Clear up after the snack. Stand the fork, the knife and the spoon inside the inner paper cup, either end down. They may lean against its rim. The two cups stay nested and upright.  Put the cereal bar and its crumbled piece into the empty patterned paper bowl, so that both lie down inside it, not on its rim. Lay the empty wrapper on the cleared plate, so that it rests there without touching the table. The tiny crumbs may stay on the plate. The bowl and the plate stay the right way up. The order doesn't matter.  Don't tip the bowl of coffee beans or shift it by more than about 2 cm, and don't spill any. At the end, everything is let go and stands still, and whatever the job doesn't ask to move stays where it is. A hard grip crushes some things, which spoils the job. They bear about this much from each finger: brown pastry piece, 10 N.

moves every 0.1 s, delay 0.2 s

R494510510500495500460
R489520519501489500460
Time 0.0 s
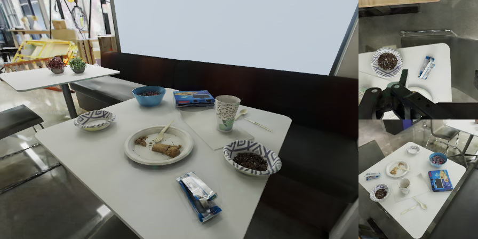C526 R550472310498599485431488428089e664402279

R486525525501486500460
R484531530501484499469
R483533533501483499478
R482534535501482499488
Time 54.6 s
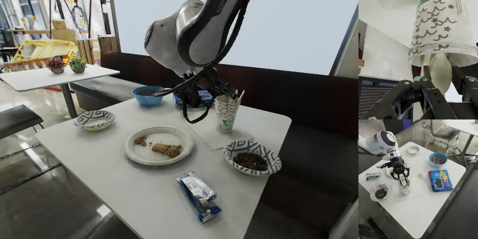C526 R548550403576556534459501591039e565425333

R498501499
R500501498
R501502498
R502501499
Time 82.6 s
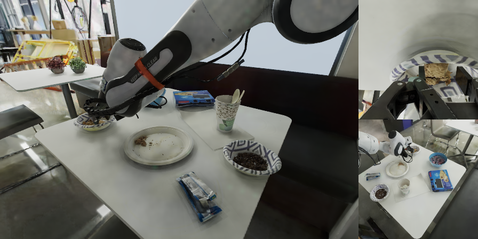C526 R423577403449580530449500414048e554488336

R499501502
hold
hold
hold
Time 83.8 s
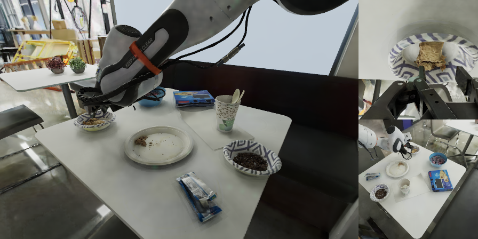C526 R423568400452582530447499415047e552476335

R566499476486520481500
R554500482490516486500
R552502481491515489500
R552505479491515490500
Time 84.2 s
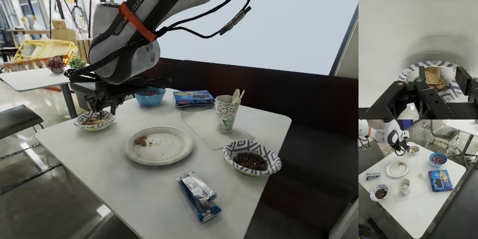C526 R436567392473594522435499424047e550460331

R554506477490515489500
R555507475490515489500
R556506473490514490500
R554506474491514491500
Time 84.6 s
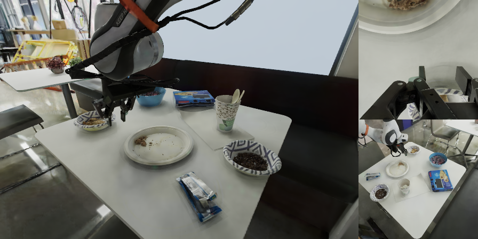C526 R446571386484598515428499431047e550454329

R545502479493512493500
R541500480494511494500
R537499482494510495500
R535498483495509496500
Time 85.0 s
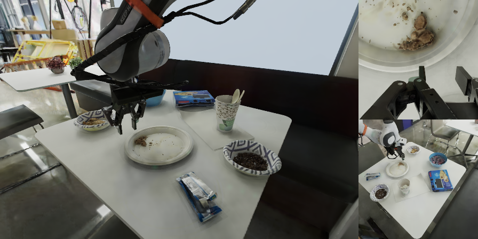C526 R457576380493599509422500437047e551450328

R532498485495509496500
R529496486496508497500
R526495488496508497500
R524495489497508498500
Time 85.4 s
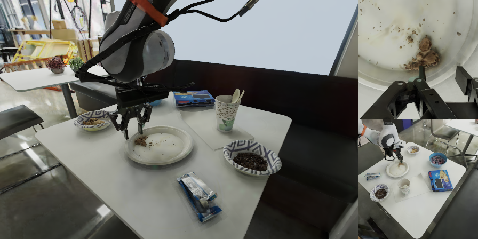C526 R462578377497600504420500440047e552447327

R524495490497508498500
R523495491497507498500
R523495492497507498500
R520493493498507498500
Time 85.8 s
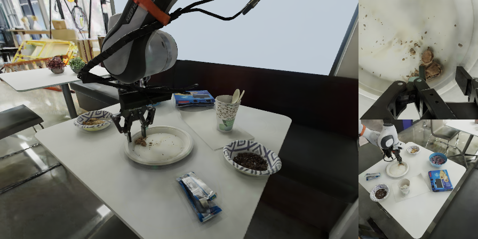C526 R465579374499600502418500442047e552446327

R518492495498506499500
R516491496498506499500
R515491497499506499500
R515491497499506499500
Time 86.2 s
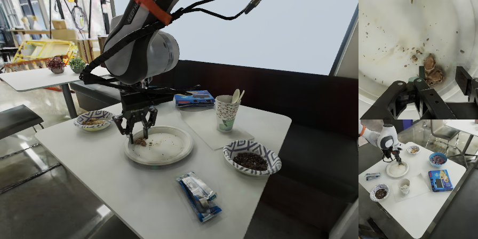C526 R467580373500600501418500443047e552445327

R515492497499506499500
R515494497499504499500
R514498498499503498500
R512502499
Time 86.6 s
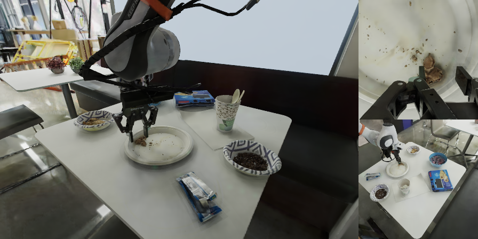C526 R467578373499600500416499445047e553444327

R509505500
R505505501
R501503502
R498501503
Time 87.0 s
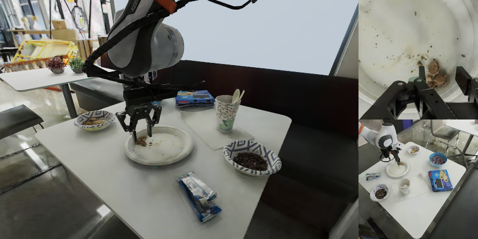C526 R471577372501600499415500447047e554441327

R497501502
R497501502
R496501501
R496501501
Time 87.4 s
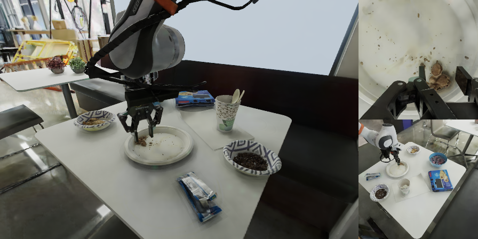C526 R471577372501600499415501448047e554441327

R496501501
R497501501
R497501501
R498502501
R498502501
R499502501
R499502501
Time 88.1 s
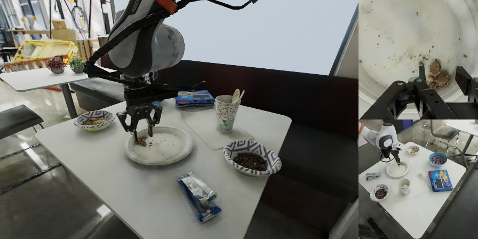C526 R471577372501600499415500447047e554441327

R500502501
hold
hold
hold
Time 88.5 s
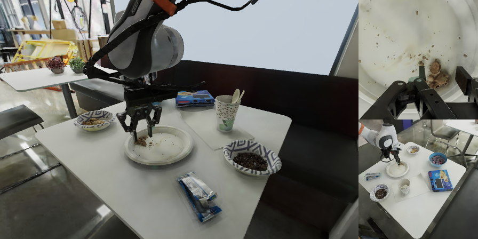C526 R471577373501600500415501447047e553441327

hold
hold
R501502499500499500486
R502505499500497500486
R502508499500497500488
